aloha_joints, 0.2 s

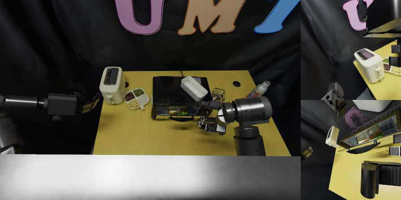R joints -100 117 -122 119 124 110 108, 383 -240 261, 55 75 -36, 30 22 93, 124, tips -60 -29 152, -107 -175 145, -76 -186 143, -6 -90 63. L joints -93 -74 -127 87 -73 -114 -8, 462 381 308, 84 33 -44, 33 -94 -6, 128, tips -62 48 147, -95 191 126, -74 219 119, -11 105 32. Torso joints 229. Base. Camera 61 0 910, 53 1 -85, 1 -100 0
[-1.615, -1.291, -2.224, 1.510, -1.282, -1.995, -0.133, 0.99, -0.062, 0.048, 0.147, -0.095, 0.191, 0.126, -0.074, 0.219, 0.119, -0.011, 0.105, 0.032, -1.740, 2.046, -2.124, 2.085, 2.157, 1.919, 1.887, 1.00, -0.060, -0.029, 0.152, -0.107, -0.175, 0.145, -0.076, -0.186, 0.143, -0.006, -0.090, 0.063, 0.229, 0.000, 0.000, 0.000]

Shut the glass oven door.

[-1.615, -1.291, -2.223, 1.510, -1.282, -1.995, -0.133, 0.99, -0.061, 0.048, 0.146, -0.095, 0.192, 0.126, -0.074, 0.219, 0.119, -0.011, 0.105, 0.032, -1.700, 2.035, -2.126, 2.064, 2.171, 1.940, 1.882, 1.00, -0.060, -0.030, 0.152, -0.106, -0.174, 0.145, -0.076, -0.186, 0.143, -0.006, -0.090, 0.064, 0.229, 0.000, 0.000, 0.000]
